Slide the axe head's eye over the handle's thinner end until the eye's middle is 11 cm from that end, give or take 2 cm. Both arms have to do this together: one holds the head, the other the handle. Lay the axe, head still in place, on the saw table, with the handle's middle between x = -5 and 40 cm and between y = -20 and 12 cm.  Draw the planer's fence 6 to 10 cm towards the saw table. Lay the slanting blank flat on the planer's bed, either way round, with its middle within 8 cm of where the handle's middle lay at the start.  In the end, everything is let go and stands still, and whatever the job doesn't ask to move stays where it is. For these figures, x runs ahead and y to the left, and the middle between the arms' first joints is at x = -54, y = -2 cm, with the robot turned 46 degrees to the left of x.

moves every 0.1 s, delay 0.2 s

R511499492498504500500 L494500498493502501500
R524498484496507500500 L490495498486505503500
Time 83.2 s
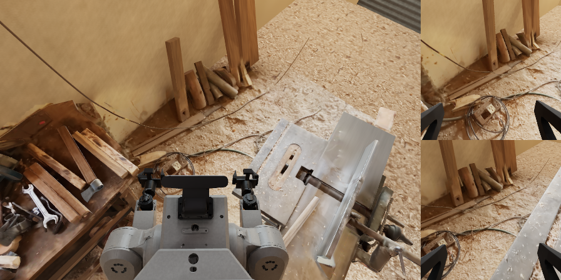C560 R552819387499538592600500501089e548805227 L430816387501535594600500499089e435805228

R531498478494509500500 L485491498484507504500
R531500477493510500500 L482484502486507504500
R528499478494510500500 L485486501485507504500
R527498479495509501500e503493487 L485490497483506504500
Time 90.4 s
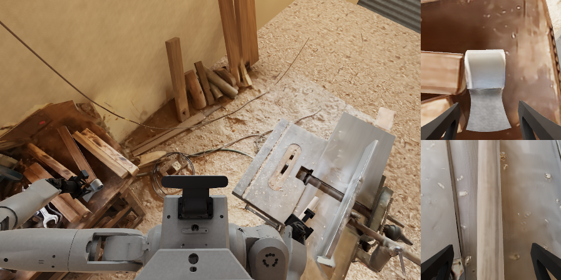C560 R620833317541585534570494429073e556784199 L342831366534589530566500425057e332701277

R501513498 L500517500
R500510500 L501512499
R499511501 L502509499
R498512501 L501508499
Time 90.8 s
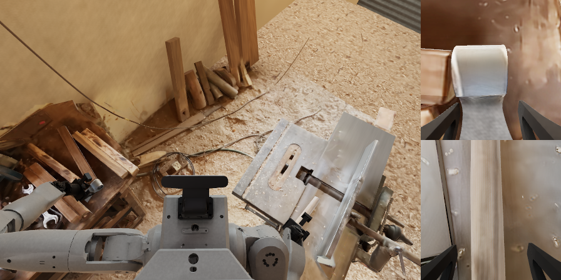C560 R620840314540586531570493429069e557783198 L344838365536589529566499425057e332708277

R500507500 L498505500
R500505501 L501506499
R500505502 L503508498
R500507501 L504509497
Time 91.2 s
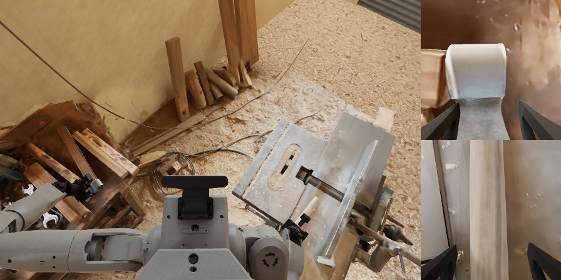C560 R620844314540586531570493429069e558783198 L343839365535589530565499424057e331710277

R499507502 L505509495
R499507502 L505510494
R499505502 L504510494
R500501502500500500460 L504510493499500501460
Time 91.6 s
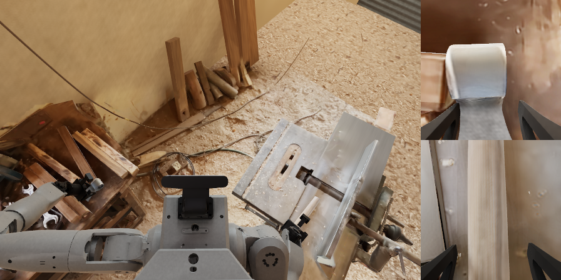C560 R620847314540587530570493429069e558783198 L344839366535588531565501424057e332710277

R499499503501500500460 L504510493498500500460
R499499502501499500460 L506509490497500499460
R500500501500500500462 L506508491497500499477
R500499502500500500462 L503507493
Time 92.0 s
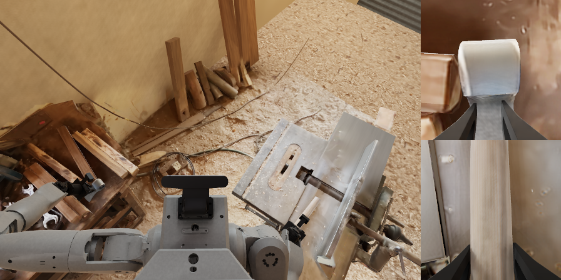C560 R619847314539587530570493429039e558783198 L344840367534589531565501424004e332711277

R500499502500500500462 L501507493
L500507493
L500507494
L501507494
L501506494
L500506494
L500506494
L501506494
L501507494
L500507494
L500507494
L500506494
L501506494
L501507494
L500506494
L500506494
L501499494
L500491494
L502483496498497501540
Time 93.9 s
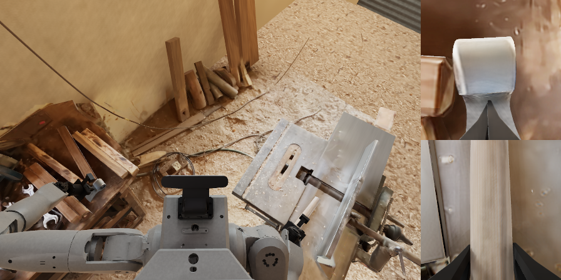C560 R619847314540587530570493429039e558783198 L345840366535589531565501424000e332710277

L501478501499494501540
L498483505500496502540
L497491504501499501532
L498496503501500501518
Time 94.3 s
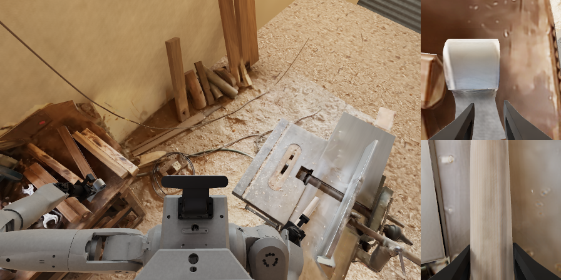C560 R619847314540587530570493429039e558783198 L346835363533590529569498428042e332705277

L499497504501500500508
L498497504
L498497504
L499498502
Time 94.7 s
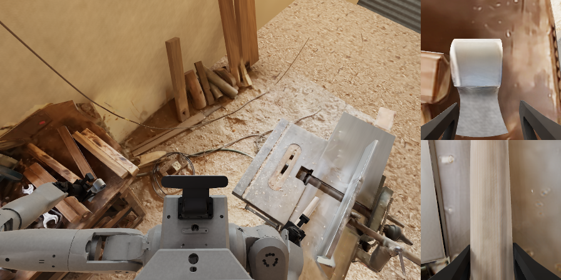C560 R619847314540587530570493429039e558783198 L346835364532590529569499428059e332703277

L499498502
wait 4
L501502505
L501505511501501500500
L502509510
L503513503
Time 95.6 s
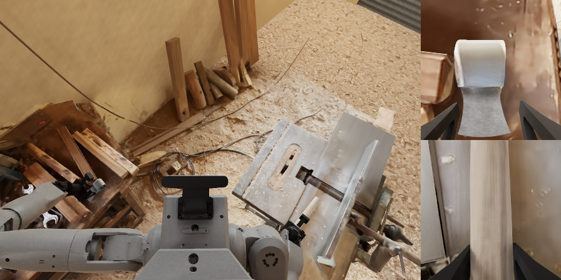C560 R619847314540587530570493429039e558783198 L345835365532590530569500428059e332704277

L502514498
L501510498
L501508499
L501508499
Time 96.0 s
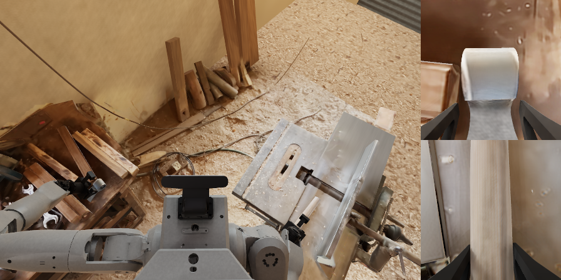C560 R619847314540587530570493429039e558783198 L346838368532589531569501427059e332709277

L501510498
L502508499
L501507499
L500506499
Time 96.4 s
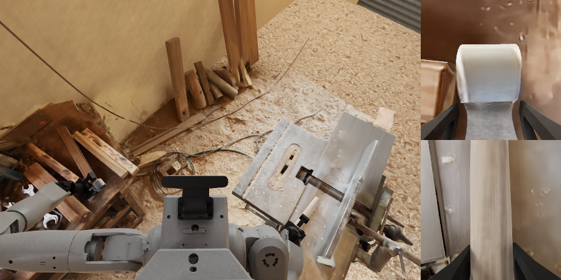C560 R619847314540587530570493429039e558783198 L346841368533589531569500427059e332712277

L501504500500500500460
L501502500500501500460
L501501500500500500460
L501501500500500500460
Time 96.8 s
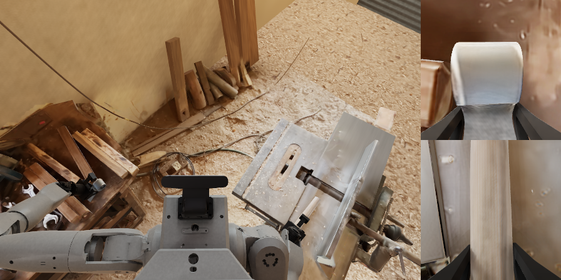C560 R619847314540587530570493429039e558783198 L346842368533589531568500427046e332714277

L501501499500500500460
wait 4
R500495501 L503486500
R499489502 L505471500
R498485503 L506460501499501501490
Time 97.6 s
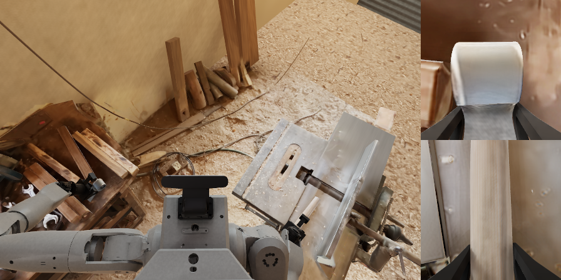C560 R619847314540587530570493429039e558783198 L346842368532589531569500427046e332712277

R500481505 L505456507
R502479505 L510456512
R501482505 L512464511502500501490
R500483506501499499490 L521474512501499501490
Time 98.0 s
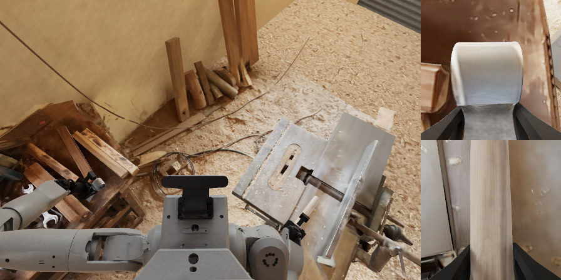C560 R618843314538588529571492430039e558783198 L349832365532591528569498428046e332702277

R499484507501498499490e508498499 L528480513501498501490
R500485506e509497498 L530483513
R499487507501497498490 L533486513501499499490
R498489508501496498490 L532490514501498501490
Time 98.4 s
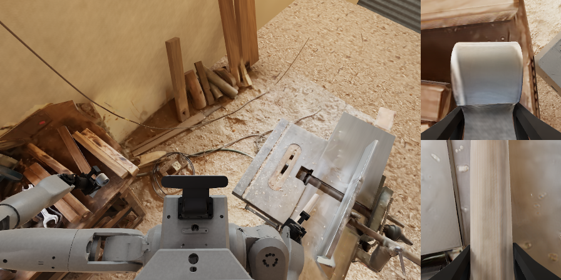C560 R617839316537588530572493430039e558784199 L358824368530591528570499429046e332696278

R496490508500495498490 L537490516501498500490
R496491508500494498490 L543491515501498498490
R495493510500493498490 L542492514
R494494510500493498490 L539492514502498499490
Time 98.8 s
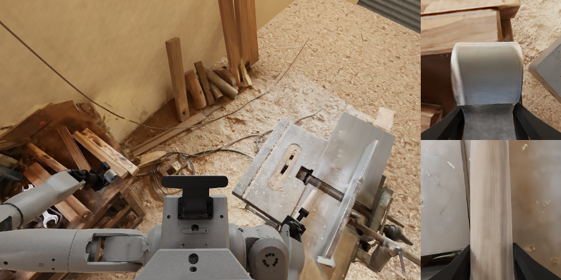C560 R615836319537587532575493434039e561783199 L369821372527592528572500431046e332699278

R494495510500492497490e526489497 L539491515502498499490
R493496511501491497490e530487496 L540491515501498499490
R494496512501491497490 L541491515
R495496512500492497490 L542492515502499499490
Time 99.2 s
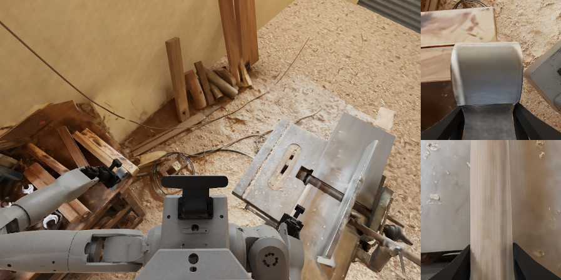C560 R611836323534587536582492443039e568781199 L385820377525592528575500434046e332711279

R493497512500492498490 L542492515
R493497513501491498490e529489503 L542492515501499499490
R494496512500491497490e532487503 L542491516
R495496513500491497490 L542491517502500498490
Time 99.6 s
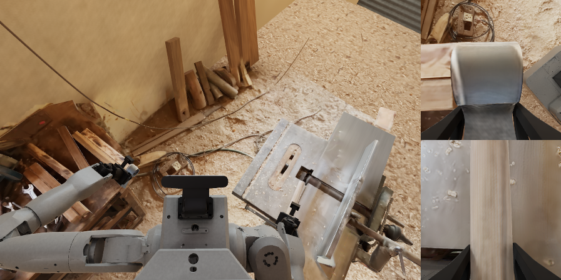C560 R608836326532587539587490451039e576778198 L398819380524593528576500435046e333724280

R494498511500491497490 L542491517503500498490
R493498512501491498490 L541492517503500498490
R493497513501491498490 L542492517
R494497512501492497490e530488509 L542492516
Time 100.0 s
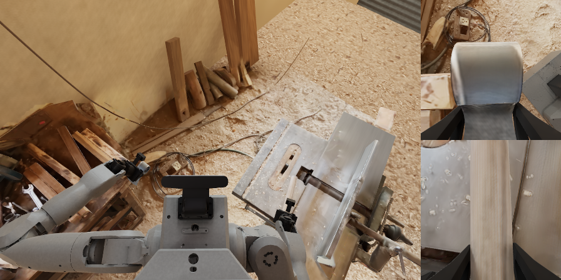C560 R604836331528586543592489463039e588774201 L414819384524593528577499436046e337742284

R493497513501492497490e532488510 L543490517e508500542
R493497513500491497490 L546487524503501501490e510499550
R495497512500491497490 L553486528504501501490e514500557
R493498512501491498490 L563488527503502500490e518501565
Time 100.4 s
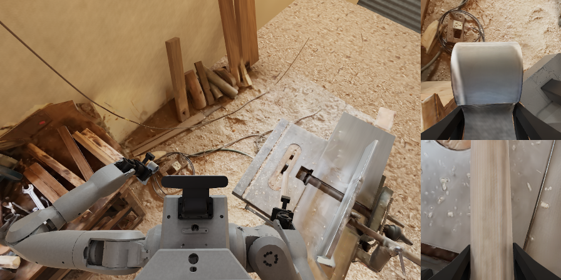C560 R601836335525586545595487472039e596771204 L422821385525593527577498436046e340748289

R493498513501491498490 L570490528502502500490e522503571
R493497514501492498490e528490515 L574490530503503500490e526504576
R497496511501495498490e522491512 L565489529503503501490e523499569
R497494512502494498490 L569488530503503501490e528502572
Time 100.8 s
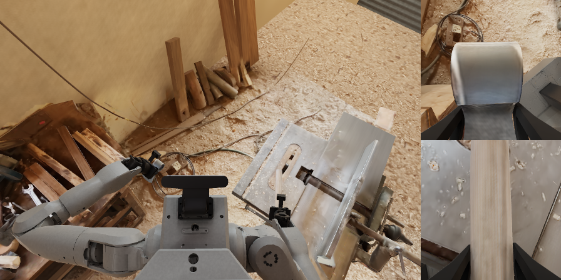C560 R598838337521586546598485484039e604769207 L431821388526593527576498436046e342749297

R496495513502493497490 L573489530503503501490e532504574
R492498514501492498490 L576489531503504501490e536506574
R495496512501494499490 L565488527503504501490e531500565
R498494513502494498490e520491515 L565488527503504500490e533500563
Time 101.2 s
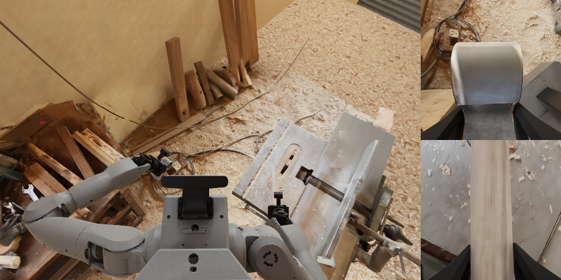C560 R595838340518586548598484492039e611766212 L442821391526593527576498435046e347751308

R496495513502493497490e523489518 L563488526503503500490e534501559
R492497514501491497490 L561488526504503500490e536502555
R492497515501491498490 L559488524504503499490e535502549
R493495517502492498490 L552488521503503498490
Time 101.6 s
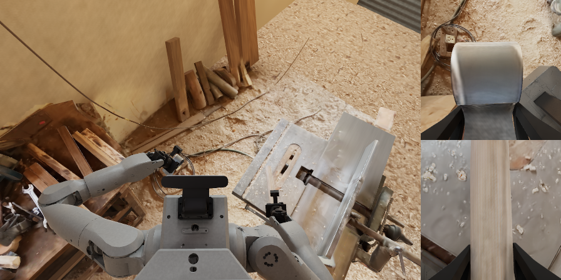C560 R592838343515586549598483501039e618764217 L458822397525593526574499433046e355753323

R493495517502492498490 L542491518502502499490
R496495513502495498490e518490519 L538495516502502500490
R499495508502497499490e516489514 L539497515502503500490e527492533
R503494506 L541496514502504499490e528485535
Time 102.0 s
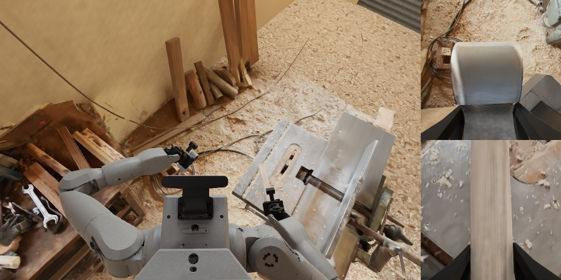C560 R588839347510586550598482512039e624761224 L478821403526593527572500430046e369755340

R503496503 L542491517503505499490e530483536
R501497502 L544488521505505499490
R500497502 L542489521505505499490
R500498502e507494506 L541496514503506499490e532489527
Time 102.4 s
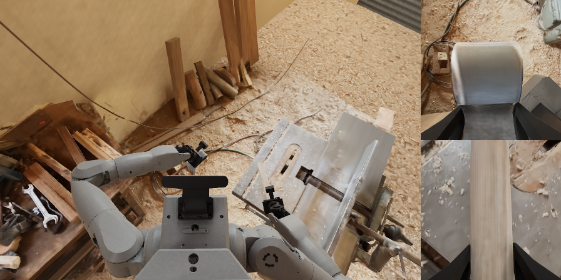C560 R589837349510585551597480513039e628759227 L492823407527592527568501427046e379753350

R500498502e508493507 L540501511502507500490e533487527
L540496515504508500490
L542491519506508499490
L541494517505508500490
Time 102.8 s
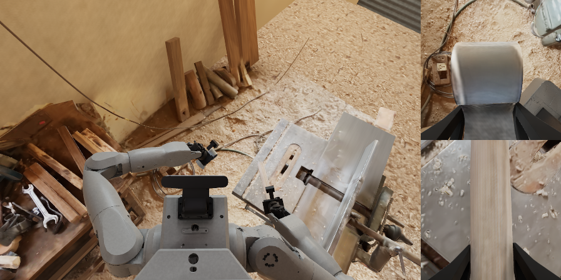C560 R589837349510585552597480513039e629758228 L506826411529592525561503421046e391752359

L540499512504509500490
L541501512504510500490
Re505495505 L541499514505510500490
Re506494505 L541497515505510500490
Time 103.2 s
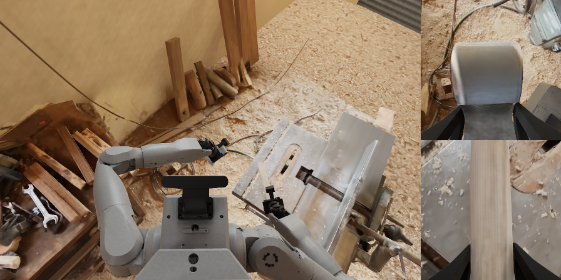C560 R589837349510585552597480513039e629757229 L520828414532591525550506414046e404750365

L541496515505511500490
L541497515506511500490
L541497515506510500490e537502506
L542498512506510500490e537508502
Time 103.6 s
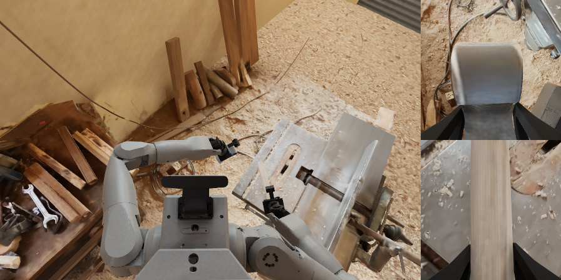C560 R589837350510585552597480513039e630757230 L534831419534591525537511408046e418749370

L542502508505509499490
L535506502503508500490
L535504500504507500490
L538501502506507499490e530515494
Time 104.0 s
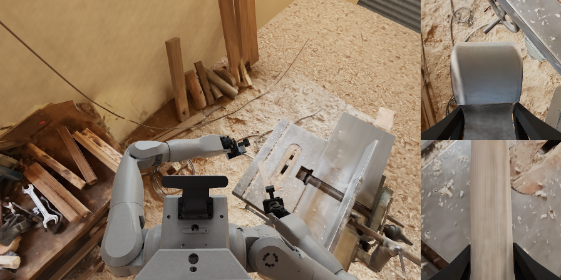C560 R589837350510585552597480513039e630757230 L548833422536590525525517405046e431751371

L531496504506505498490e521518492
Re504496504 L527501498504503498490
Re504496504 L522510491503504500490
L521507496505504500490e517515491
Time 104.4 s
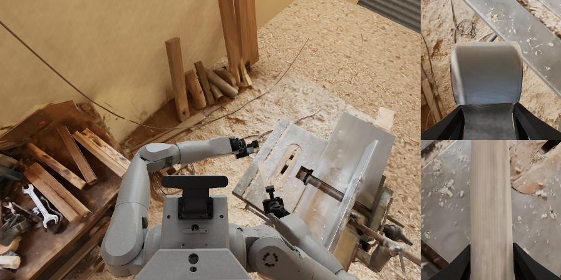C560 R589837350510585552597480512039e631756230 L560833422539587528519523404046e441755369

L517499499504502498490e510516491
L516497497502501497490
L512501498502502499490
L513499501503502499490
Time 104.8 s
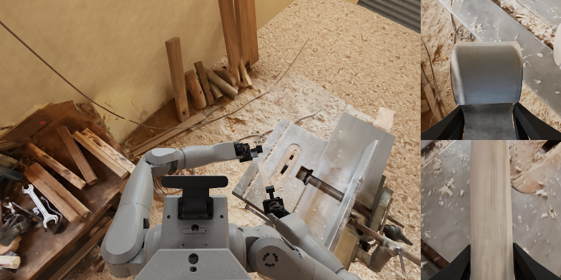C560 R589837349510585552597480513039e631755231 L565837419540587530515526405046e446760367

L513497501503502499490e509510494
L512496501503501499490e507512492
L511498500
L509503496501501499490
